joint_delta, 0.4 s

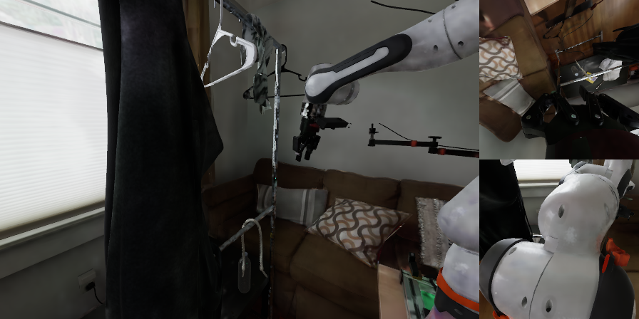R joints -34 -21 9 -128 4 117 -5, 452 -191 697, 16 -8 -98, 37 93 -1, 48. Camera 219 591 840, 57 -80 -19, -82 -58 1

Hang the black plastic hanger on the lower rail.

R529488440730542321356501
